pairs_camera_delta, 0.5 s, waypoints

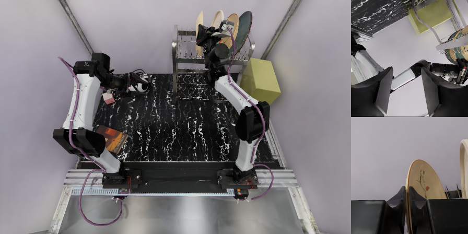R 118 -406 662, -11 -99 1, 87 -9 48, 7. L -147 -129 670, 70 11 70, 8 -99 8, 47. Camera 853, -1 -51 -86

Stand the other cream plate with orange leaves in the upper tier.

R: position x=+4 y=+10 z=-11 rotation rx=+1.4 ry=-0.8 rz=+0.3 grip=+20 | L: position x=+0 y=+0 z=+0 rotation rx=-0.1 ry=+0.0 rz=+0.1 grip=-1
